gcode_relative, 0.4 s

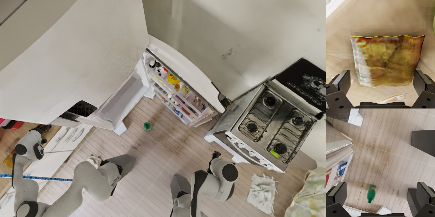R 337 -293 315, 3 1 -100, -100 0 -3, 85. L 140 907 22, 45 32 -83, -59 81 -1, 76. Camera 339 8 1475, 17 7 -98, 36 -93 0

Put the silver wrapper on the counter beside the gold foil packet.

T2 G91 G1 X-2.2 Y-10.6 Z53.8
